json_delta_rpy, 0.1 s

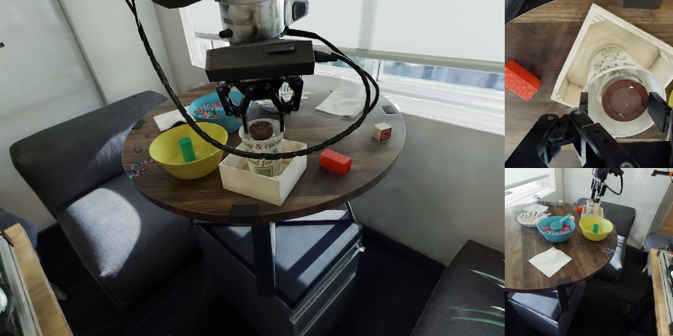R 556 -230 127, 10 9 -99, -68 74 0, 62. Camera 233 -571 383, 51 62 -59, 71 -69 -11

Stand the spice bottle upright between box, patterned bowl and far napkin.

{"arm": {"position": {"x": 0.9, "y": -0.6, "z": 1.1}, "grip": 0.25}}
